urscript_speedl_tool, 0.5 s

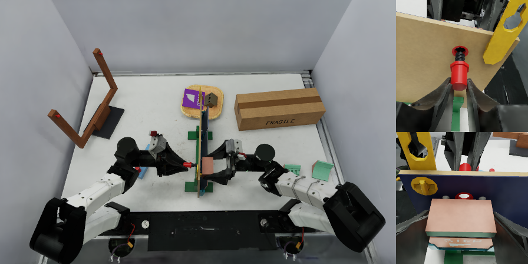R 17 776 318, -100 -1 1, 1 2 100, 64. L -63 774 323, 100 3 -2, -2 -22 -97, 16. Camera 959, -2 86 51, 100 2 0

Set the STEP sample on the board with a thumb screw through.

speedl(in_tool([-0.001, 0.000, 0.000, 0.01, -0.01, 0.01]), a=5) # right
rq_move(191) # right
speedl(in_tool([0.000, 0.000, 0.000, 0.00, 0.00, 0.00]), a=5) # left
rq_move(255) # left
